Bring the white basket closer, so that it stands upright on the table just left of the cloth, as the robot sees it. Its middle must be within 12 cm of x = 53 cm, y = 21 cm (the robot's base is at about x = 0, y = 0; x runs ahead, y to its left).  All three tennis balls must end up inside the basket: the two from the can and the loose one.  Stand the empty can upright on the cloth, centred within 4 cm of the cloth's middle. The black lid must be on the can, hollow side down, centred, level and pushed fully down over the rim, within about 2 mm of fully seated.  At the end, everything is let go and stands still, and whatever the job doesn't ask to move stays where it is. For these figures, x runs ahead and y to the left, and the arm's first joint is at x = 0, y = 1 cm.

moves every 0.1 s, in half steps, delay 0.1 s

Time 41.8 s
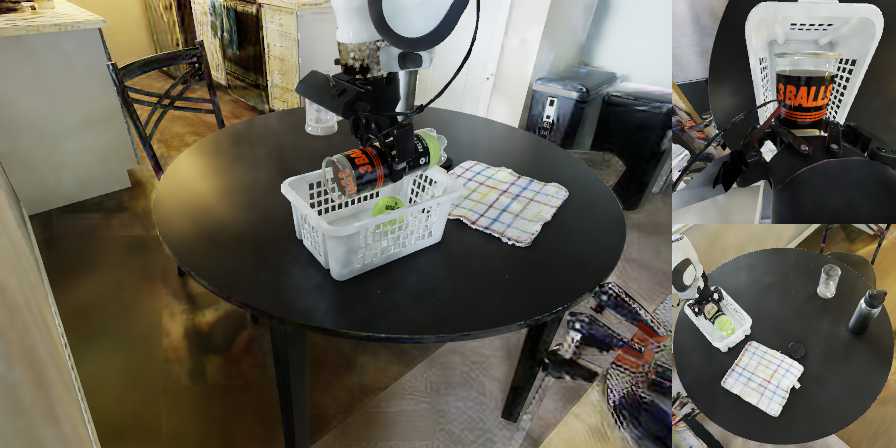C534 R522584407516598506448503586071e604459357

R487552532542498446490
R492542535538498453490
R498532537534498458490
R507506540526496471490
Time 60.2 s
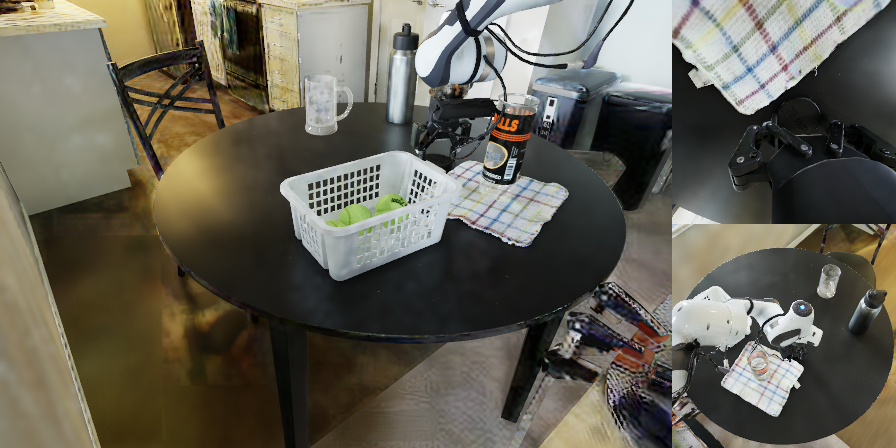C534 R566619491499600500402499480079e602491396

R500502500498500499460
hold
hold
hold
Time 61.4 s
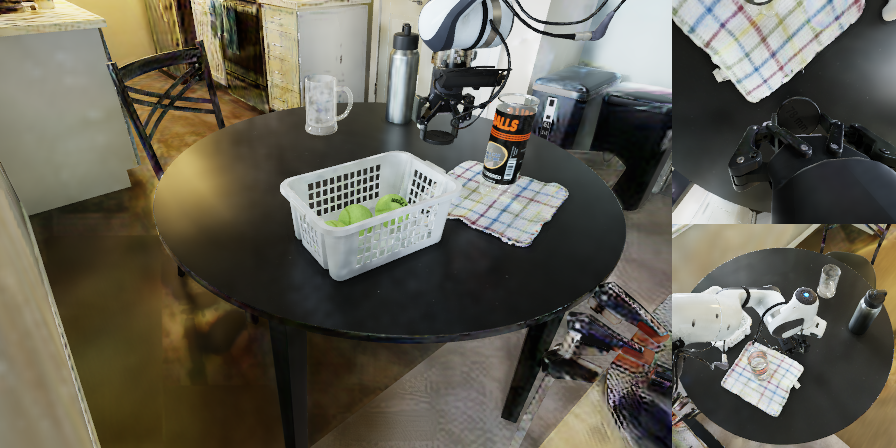C534 R565600491498600499402498479079e605482391

R547344431503502495490
R550352418503504495490
R554358409503504495490
R559366398500504496490
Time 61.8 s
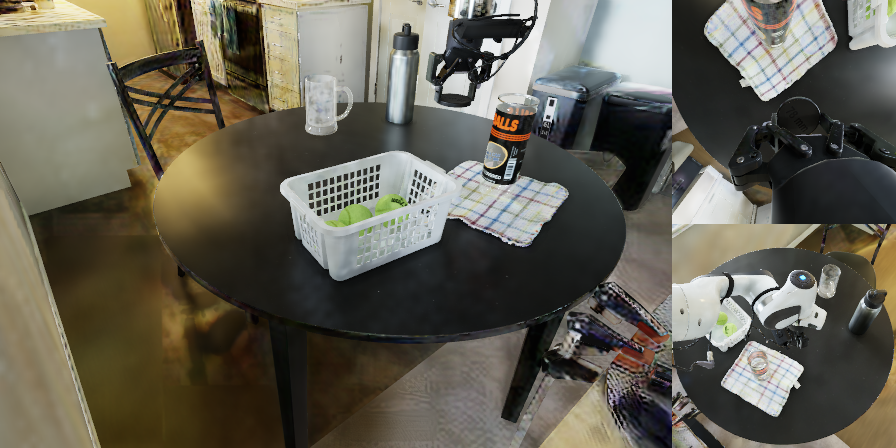C534 R570576485498600499402498478079e612468380

R563374388
R564404386502506497490
R560434389502506497490
R556458391
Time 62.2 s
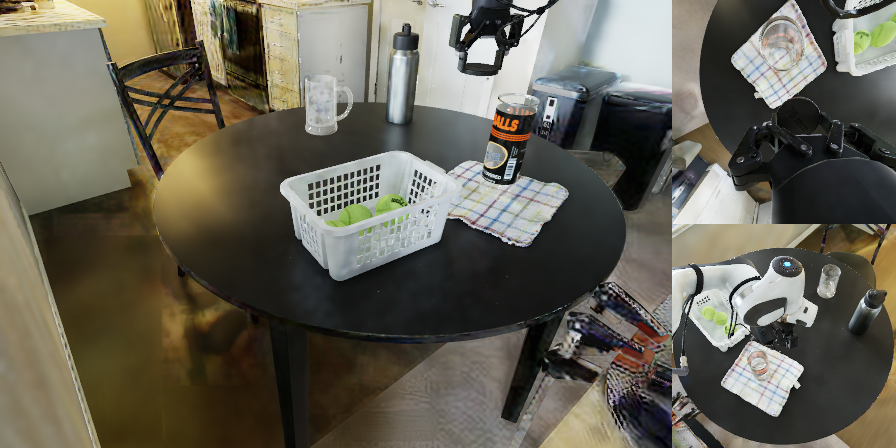C534 R577557472499600498402499478079e621456367

R542478413
R538490422
R535498432
R531502437
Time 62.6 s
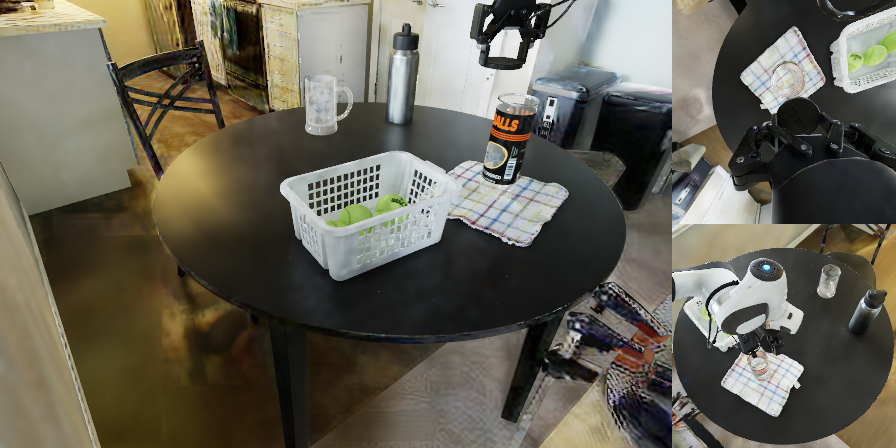C534 R583553460500600497402500479079e629450357

R528502446504504500490
R521500456506504502490
R515500469507504500490
R512504477509504501490
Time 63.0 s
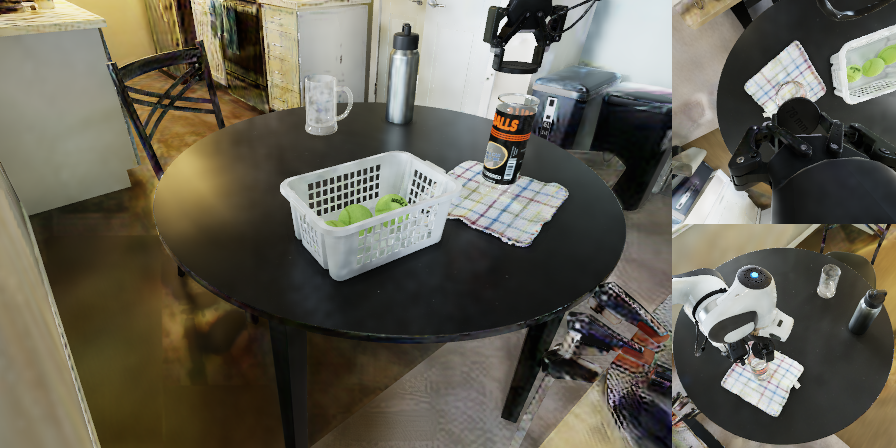C534 R587553452500600496402500478079e634448351

R509508482509504501490
R507512485509504501490
R506512487509504501490
R506512487509504501490
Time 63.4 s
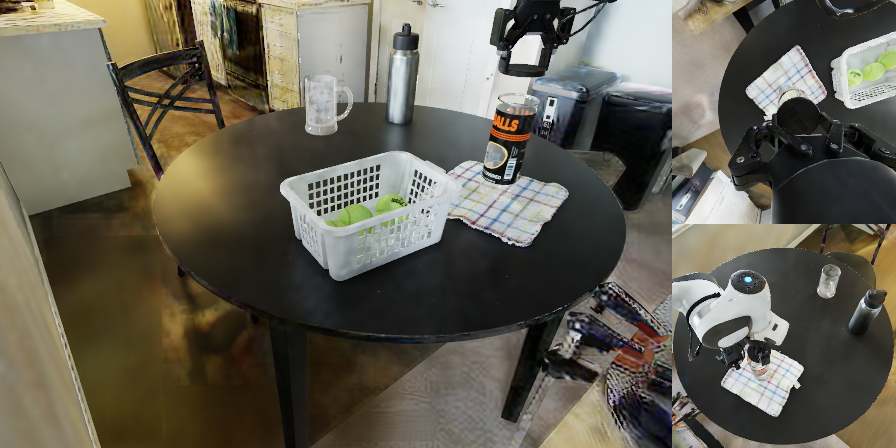C534 R588553450501600496402500478079e636448349

R504510491509504501490
R500506496509504501490
R498504499509504501490
R498502503509504501490
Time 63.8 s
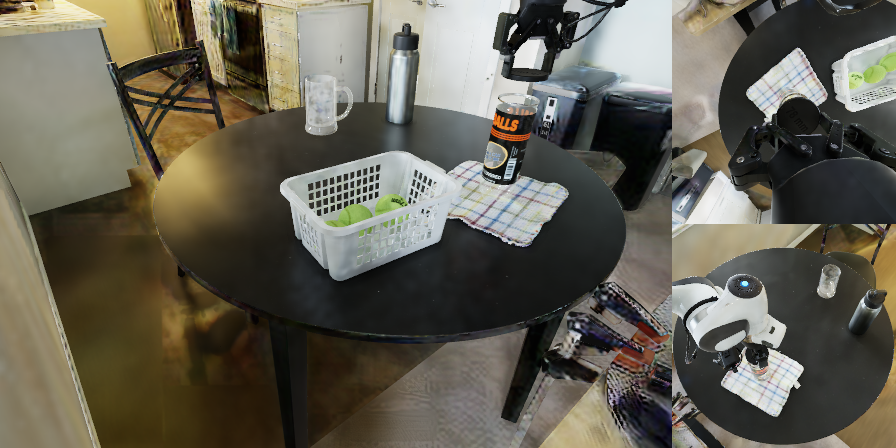C534 R589555447501600496402500478079e637448347

R498502503509504501490
R498502503509504501490
R499502502507504500490
hold
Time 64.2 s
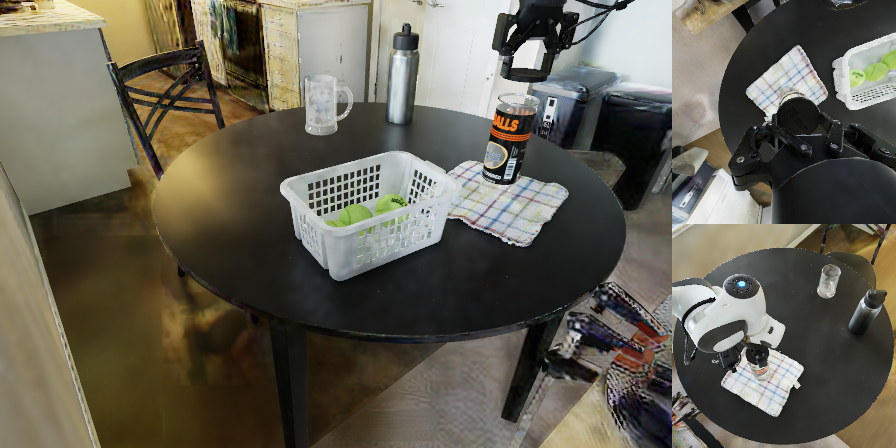C534 R589555448500600498402500479079e637447347

hold
hold
hold
hold
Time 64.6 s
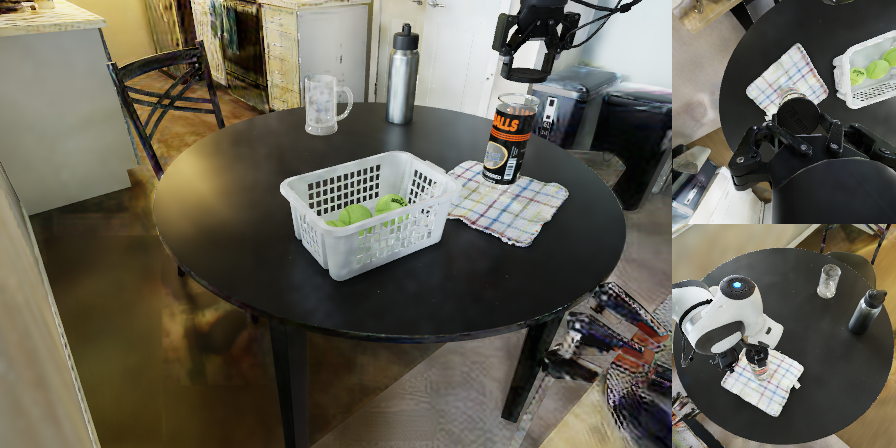C534 R589555448500600500402500480079e638447346

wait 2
R498506499
R498512499
R499514497
R499518497
R499520497
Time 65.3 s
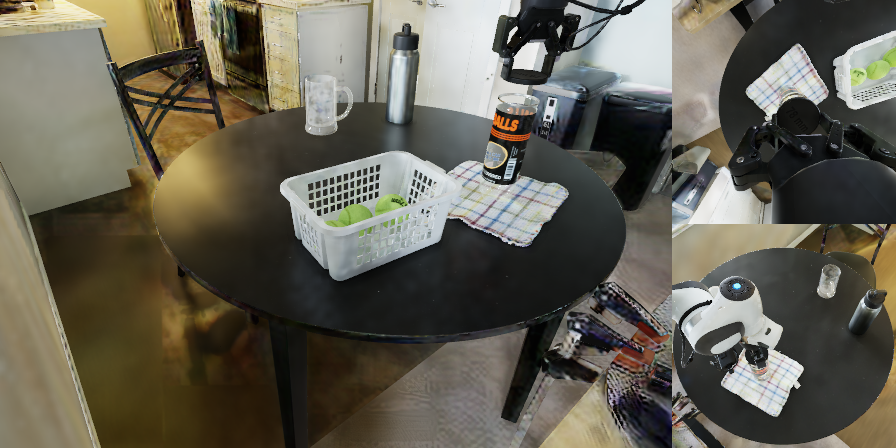C534 R589556447500600500402500480079e638447346

R500520500
R499520502
R499522502
R498522503
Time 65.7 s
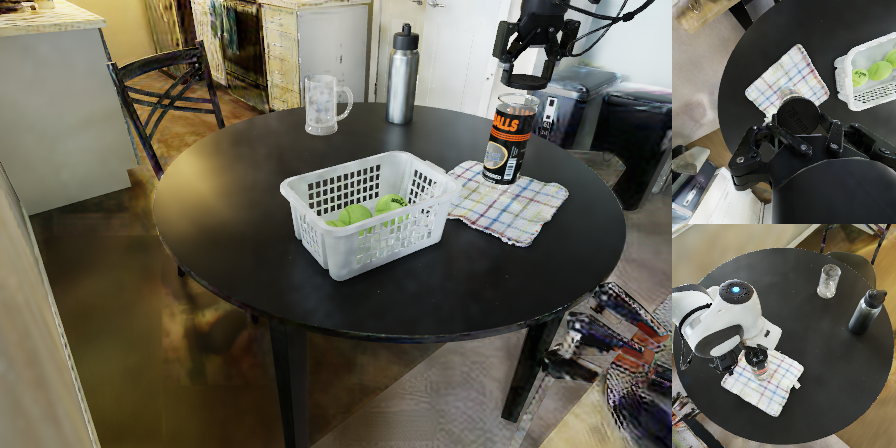C534 R589558446500600500402500480079e638447346

R500524504
R498526506
R497524508
R497524508
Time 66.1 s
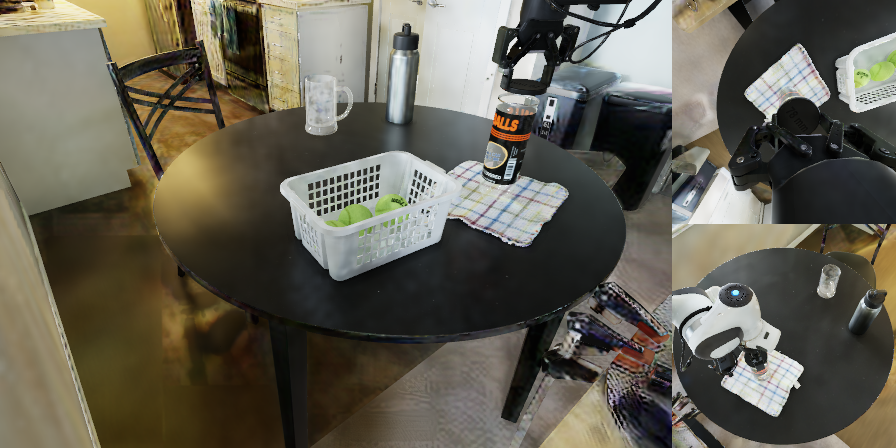C534 R590560446500600500402500480079e638447346

R497526508
R498524506
R498526506
R498526506
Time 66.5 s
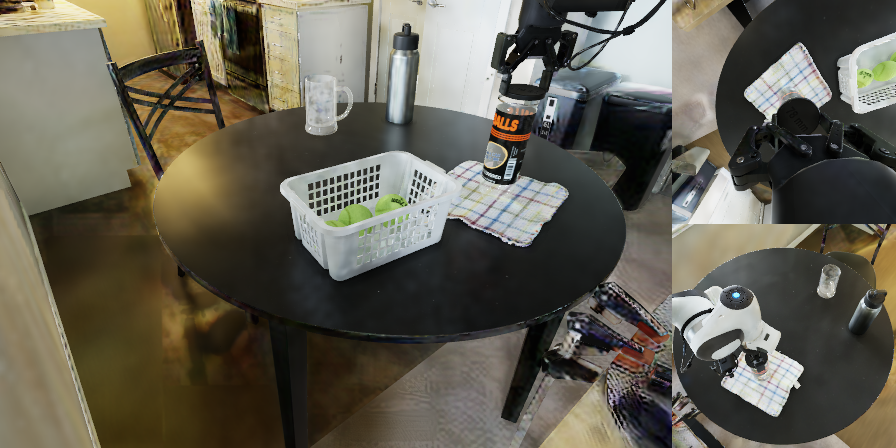C534 R590562446500600500402501480079e637447347

R496524507
R496526507
R496526507
R497524505
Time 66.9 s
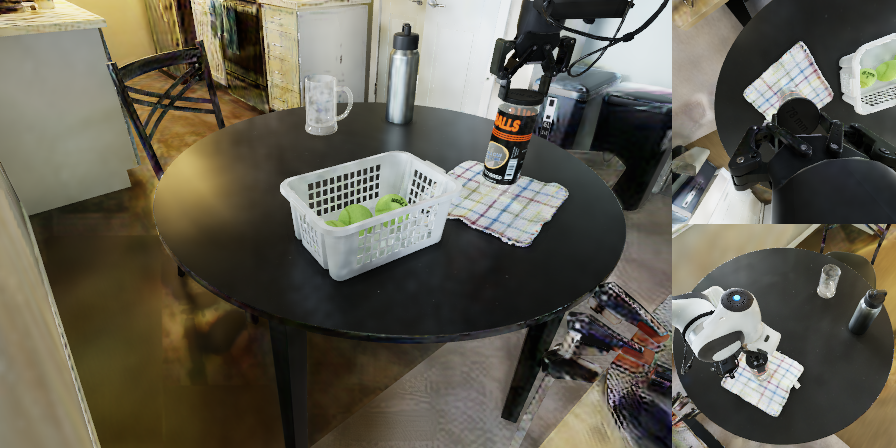C534 R590564446501600501402501480079e636448348

R497526505
R498530503
R498530503
R498526503
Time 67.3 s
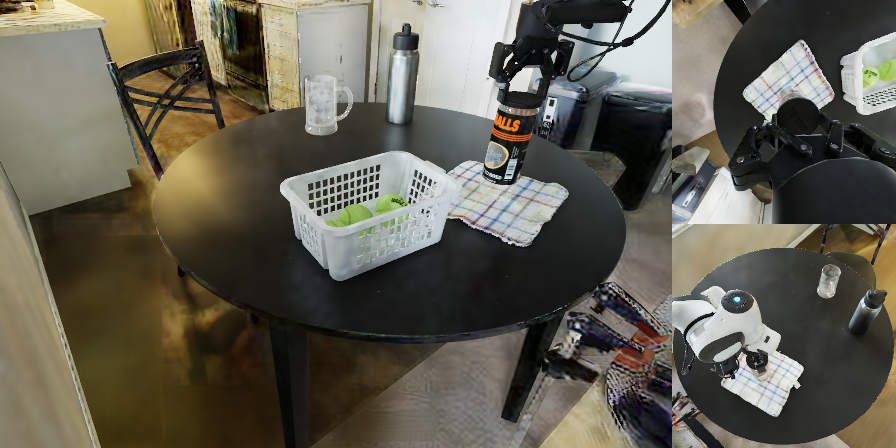C534 R590566447501600501402501480079e636448348

R499524502
R499524502
R499524502
R499524502
R500522500
R500522500
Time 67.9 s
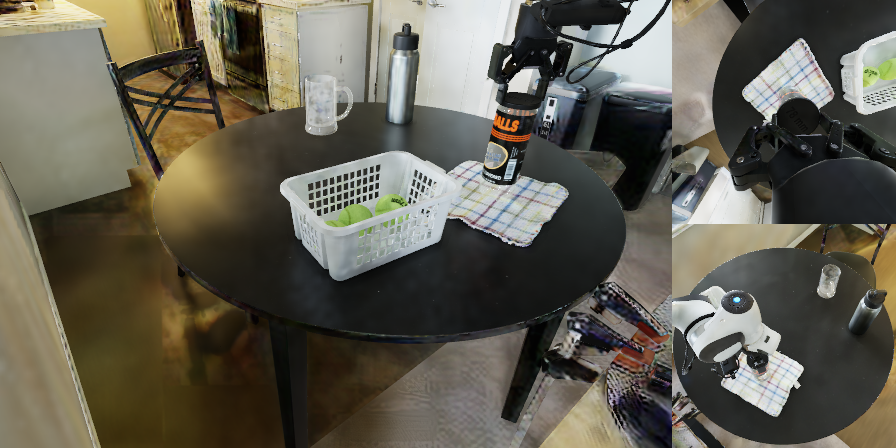C534 R589567447500600502402501480079e635448349

R500522500
R500510500497500501514
R502500501500500500509
R500476500500500500509
R500452500
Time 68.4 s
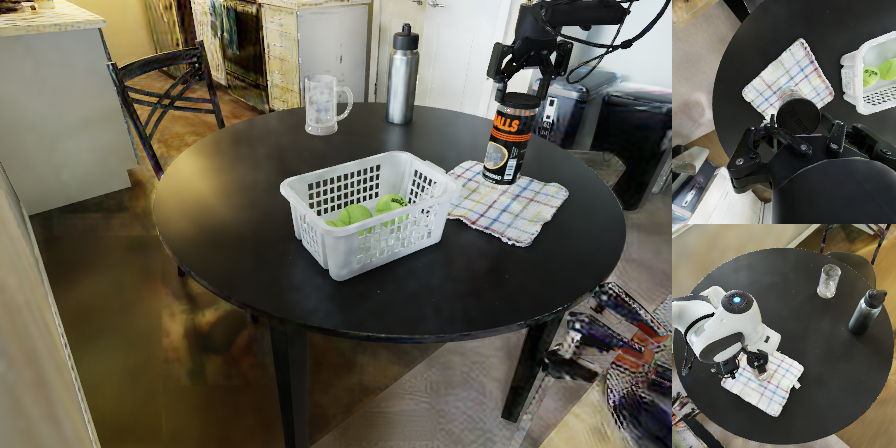C534 R589567447500600502402501480083e635448349

R503412495
R508378488
R510366480
R512368477
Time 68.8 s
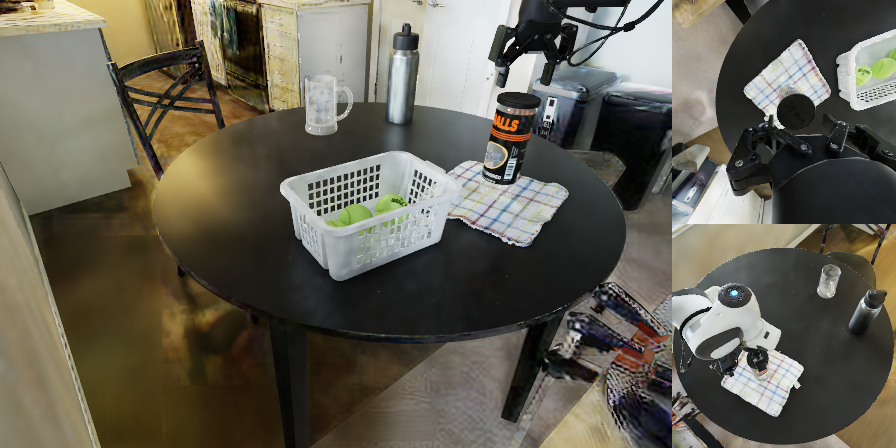C534 R589558447499600503402500480088e638447345

R512394474
R511418476
R507450481
R506470487
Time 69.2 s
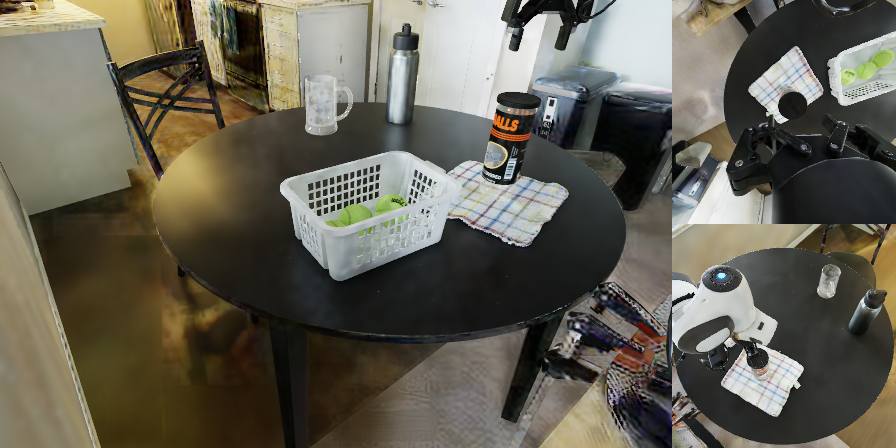C534 R590543445498600503402499480088e644447339

R505482492496500495500
R504486493496500495500
R502486497
R503490499
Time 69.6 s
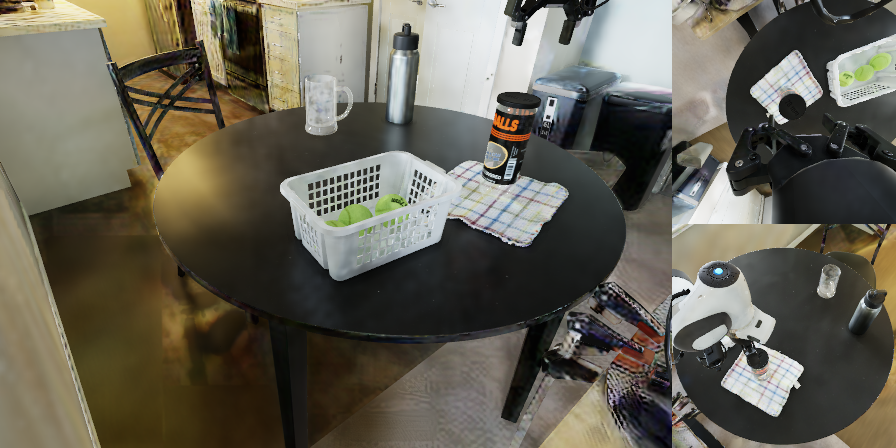C534 R591541443499600502402500480088e645447338

R503494502
R505500503
R503502502
hold
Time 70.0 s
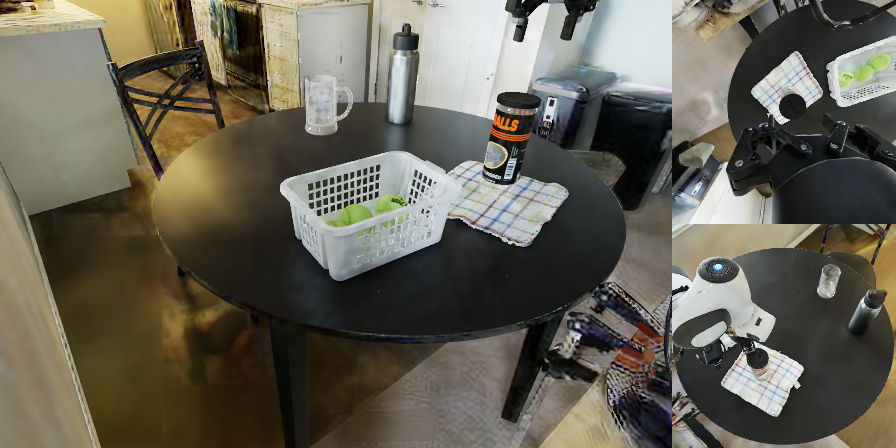C534 R591540443500600502402500480088e644447338

hold
hold
hold
hold
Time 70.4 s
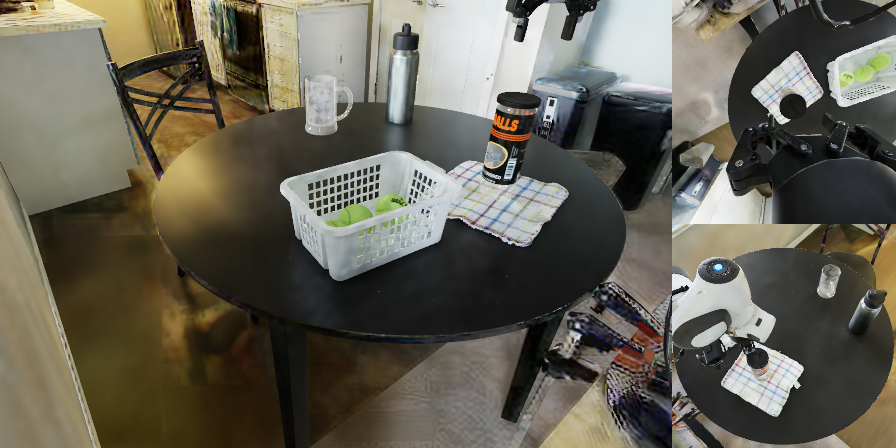C534 R591540443500600502402501480088e644447338

hold
hold
hold
hold
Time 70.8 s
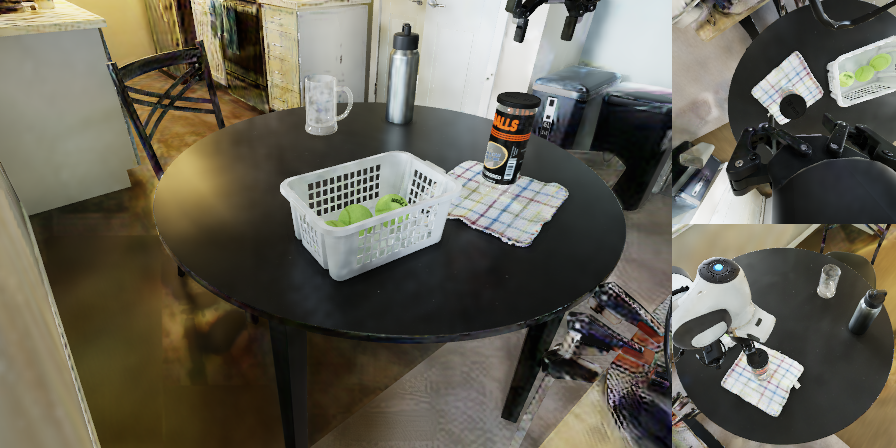C534 R591540443500600501402501480088e644447338

hold
hold
hold
hold
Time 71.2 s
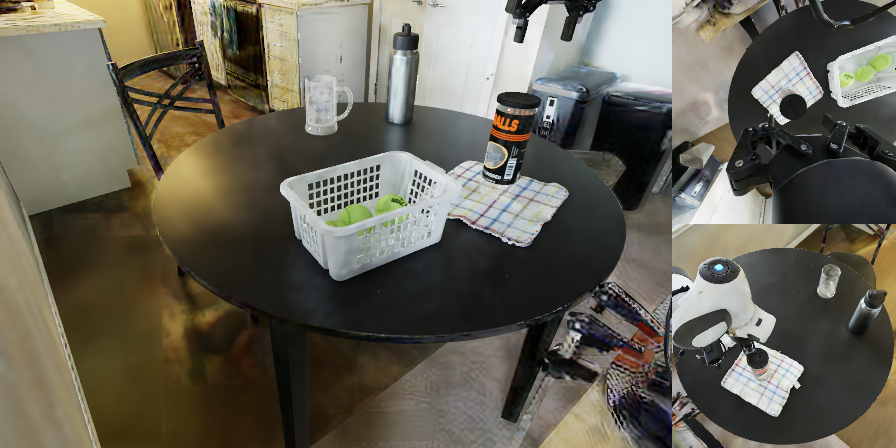C534 R591540443500600501402501480088e644447338

done
